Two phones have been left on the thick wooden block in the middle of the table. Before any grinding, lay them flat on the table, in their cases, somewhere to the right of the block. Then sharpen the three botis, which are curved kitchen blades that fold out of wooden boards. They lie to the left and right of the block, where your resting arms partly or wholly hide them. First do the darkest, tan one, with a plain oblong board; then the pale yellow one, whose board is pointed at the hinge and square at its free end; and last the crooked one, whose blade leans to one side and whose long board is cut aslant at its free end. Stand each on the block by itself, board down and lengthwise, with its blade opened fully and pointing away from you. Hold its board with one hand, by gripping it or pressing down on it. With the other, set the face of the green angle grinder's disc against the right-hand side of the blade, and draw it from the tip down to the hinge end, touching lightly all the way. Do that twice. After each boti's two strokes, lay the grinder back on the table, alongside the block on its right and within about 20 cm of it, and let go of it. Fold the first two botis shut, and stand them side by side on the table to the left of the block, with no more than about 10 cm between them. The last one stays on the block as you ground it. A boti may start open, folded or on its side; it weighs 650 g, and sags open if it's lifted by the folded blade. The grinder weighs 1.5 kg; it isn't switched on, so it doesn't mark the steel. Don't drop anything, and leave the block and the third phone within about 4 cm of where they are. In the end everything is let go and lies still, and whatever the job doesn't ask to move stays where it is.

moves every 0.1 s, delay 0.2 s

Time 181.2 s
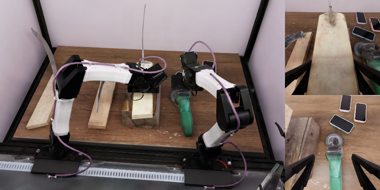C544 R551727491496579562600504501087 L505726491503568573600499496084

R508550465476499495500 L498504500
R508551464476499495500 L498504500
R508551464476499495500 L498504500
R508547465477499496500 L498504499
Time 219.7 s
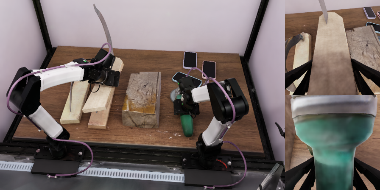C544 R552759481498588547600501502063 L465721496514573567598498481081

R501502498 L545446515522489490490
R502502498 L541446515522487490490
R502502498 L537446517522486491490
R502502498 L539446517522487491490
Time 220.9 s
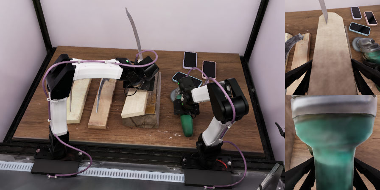C544 R552759481498588548600501502063 L502723490512573567598499483081

R490435549526501508490 L508457522522490491490
R490436548526501507490 L507452522523490491490
R490436548526501506490 L506448523523491490490
R490436548526501506490 L506446523523491489490
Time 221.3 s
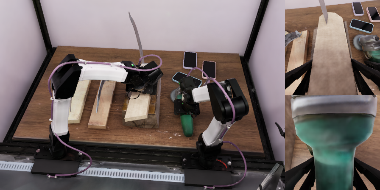C544 R553759481497588547600503502063 L504728489510574566599501484081

R490436548526501506490 L506446523523491489490
R490436548526501506490 L505446523523491490490
R490437549526501506490 L504447522523491490490
R489438551527501506490 L501452520521491492490
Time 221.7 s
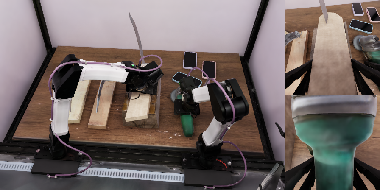C544 R553759480497588547600503502063 L505727490510573567599500484081

R488442550526500506490 L496461518518491494490
R489450545523500506490 L492470514514492497490
R491448539521499508490 L490484512511493499490
R492445532518498509490 L491499509508494501490
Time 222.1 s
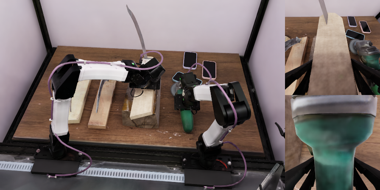C544 R552751485495584554600505501063 L508720492514565575599495486081

R492442526516496511490 L493512507506496502490
R490438518512494513490 L493524505503497504490
R488437511509491514490 L491532503502497506490
R487440505505489515490 L490536502501498507490
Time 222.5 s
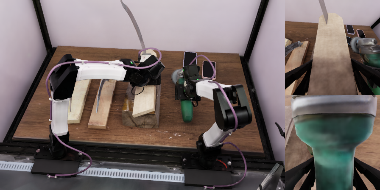C544 R552739491492578563599510500063 L509715495515558580599490489081

R485442501503487516490 L491536502501498507490
R482444499502486517490 L492536502500498507490
R479446498502485517490 L492535502500498507490
R473445498502484519490 L491538500499498509490
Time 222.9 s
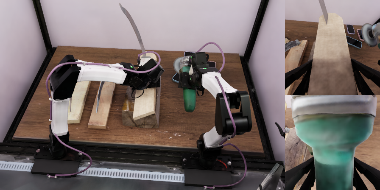C544 R554723492483575564598520502063 L508719495515558580599489490081

R469442499502483521490 L490544498497499511490
R468444500502482521490 L489548496495500513490
R464445503502482523490 L487554493492501515490
R461450505501481524490 L486560489489502516490
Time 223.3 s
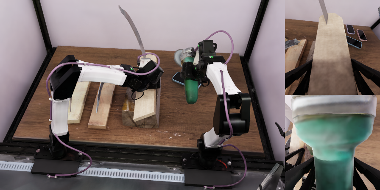C544 R553709490472574561595531505063 L509721495516557581599488490081

R459456505499481524490 L485562486487503516490
R455457505497481526490 L486557487488503515490
R453454505497481528490 L487551488489503514490
R452452505497482529490 L487545490491502513490
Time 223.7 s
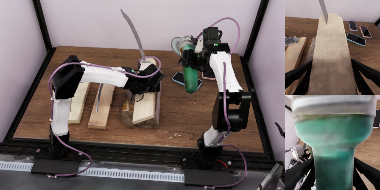C544 R548695491460570559590542511063 L508726494514560579599491490081

R449450505497481530490 L487541491492502512490
R446449504496480531490 L487540491493502512490
R447454502495480530490 L487540491493502513490
R444455502492480532490 L488536492493501512490
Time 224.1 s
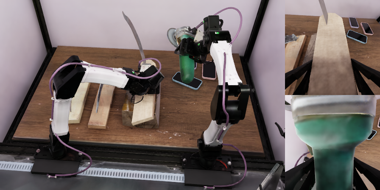C544 R543684494449566555583555511063 L508728494514562577599492489081

R442456501489480534490 L492525494495501509490
R449465499490481530490 L495510496497501504490
R449462500489481531490 L497504497
R449459500488481531490 L497504497
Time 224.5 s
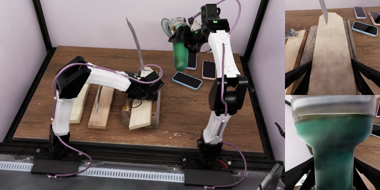C544 R535673497437560549572569509063 L505737492509566574599500489081

R454462498490481529490 L497504497
R451458501491481530490 L497504497
R450457500490481531490 L497504497
R453460499492482528490 L497504497
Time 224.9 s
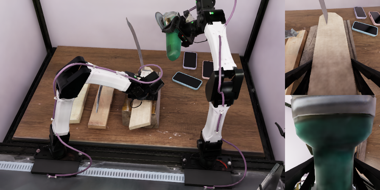C544 R528667501428555543561579502063 L505737492509566574599500489081

R451459502493482528490 L497504497
R451461501494482527490 L497504497
R451460502495483526490 L497504498
R456464500499483523490 L497504497
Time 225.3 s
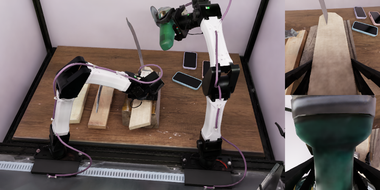C544 R521660506422549539550586492063 L505737492509566574599500489081

R459470498500483519490 L497504498
R461474495502484516490 L497504498
R463476495503484513490 L497504498
R466479494503485512490 L497504498
